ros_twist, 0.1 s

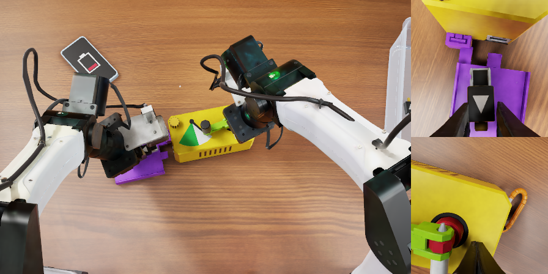R 318 -59 80, 15 11 -98, 46 -89 -2, 0. L 273 148 48, 14 -40 -90, -93 -38 3, 19. Camera 19 35 906, 31 -2 -95, -1 -100 1

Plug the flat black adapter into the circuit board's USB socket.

right_twist: {linear: {x: 0.000, y: 0.000, z: 0.000}, angular: {x: 0.00, y: 0.00, z: 0.00}}
right_gripper: {position: 0.000}
left_twist: {linear: {x: -0.020, y: -0.007, z: -0.049}, angular: {x: 0.01, y: 0.07, z: -0.13}}
left_gripper: {position: 0.000}
